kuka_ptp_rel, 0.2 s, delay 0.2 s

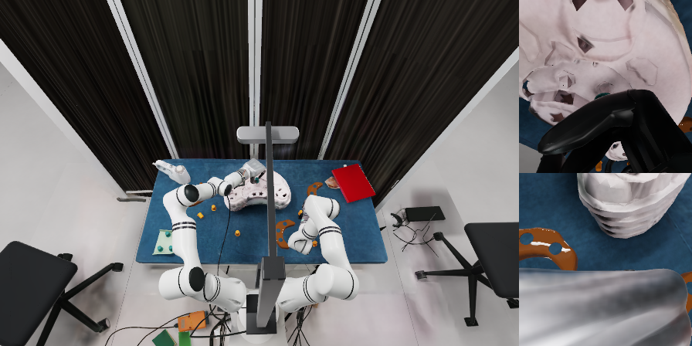R joints 85 -98 -14 -101 23 87 2, 428 -207 62, 30 44 -85, 90 -42 9, 44, tips -16 90 123, -29 126 143, -35 81 101, -52 80 94, -58 82 63. L joints -86 -79 -7 -65 40 13 23, 550 18 159, -10 -20 -97, 76 -65 5, 17, tips 8 94 118, 24 110 143, 29 81 92, 42 77 76, 60 72 74. Camera -174 23 1278, 56 -1 -83, 1 -100 2

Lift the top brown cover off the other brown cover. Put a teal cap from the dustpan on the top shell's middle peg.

R: PTP_REL {A1 -1.29, A2 -0.17, A3 -1.43, A4 1.46, A5 -3.05, A6 -0.87, A7 1.25}
R: GRIP(40.9)
L: GRIP(0.0)
